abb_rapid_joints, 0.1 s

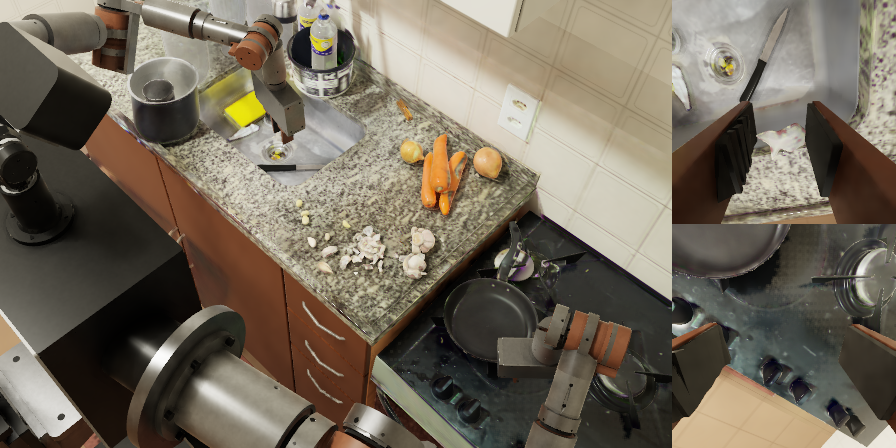R joints -80 52 103 -119 41 115 -20, 457 -454 203, 27 0 -96, 62 -77 17, 72. L joints -142 -62 159 -88 -56 86 -53, 538 287 189, 5 -1 -100, -21 -98 0, 31. Camera -138 -552 1285, 42 42 -80, 71 -71 0
T_ROB_R: MoveAbsJ [-79.6,52.4,103.4,-118.6,40.7,115.3,-20.3], vmax, fine, tool0;
T_ROB_R: g_MoveTo 71.8;
T_ROB_L: MoveAbsJ [-142.1,-61.6,159.3,-87.6,-55.8,85.7,-53.3], vmax, fine, tool0;
T_ROB_L: g_MoveTo 30.5;

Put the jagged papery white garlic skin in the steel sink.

T_ROB_L: MoveAbsJ [-141.9,-61.5,159.3,-87.5,-55.9,85.4,-52.9], vmax, fine, tool0;
T_ROB_L: g_MoveTo 24.7;
